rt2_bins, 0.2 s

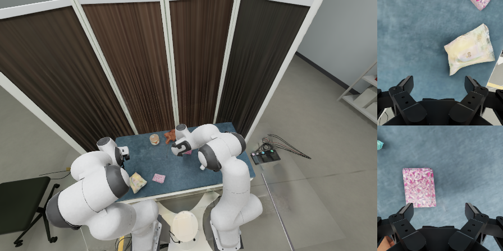R 514 1 68, 3 -1 -100, -95 32 -3, 85. L 359 436 154, 0 1 -100, -93 -36 0, 85. Camera -124 -23 1151, 65 -3 -76, -6 -100 -1

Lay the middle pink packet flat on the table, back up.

0 139 117 116 128 128 128 0 128 128 128 128 128 128 1
